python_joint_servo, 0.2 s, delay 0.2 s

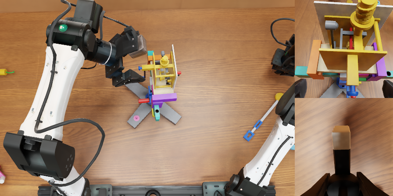R joints -27 139 120 -70 1 1, 428 -471 53, 5 -3 -100, -45 -89 1, 31. L joints -12 103 107 -77 48 65, 341 50 293, 2 -76 -64, -100 -8 6, 87. Camera 21 36 913, 34 -1 -94, -2 -100 0
right.servo_j([-0.472, 2.424, 2.088, -1.214, 0.010, 0.024])
right.gripper.move(0.031)
left.servo_j([-0.205, 1.803, 1.861, -1.351, 0.842, 1.129])
left.gripper.move(0.087)

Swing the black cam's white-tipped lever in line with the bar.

right.servo_j([-0.444, 2.150, 1.678, -0.936, -0.014, -0.109])
right.gripper.move(0.000)
left.servo_j([-0.196, 1.578, 1.742, -1.302, 0.928, 0.854])
left.gripper.move(0.046)
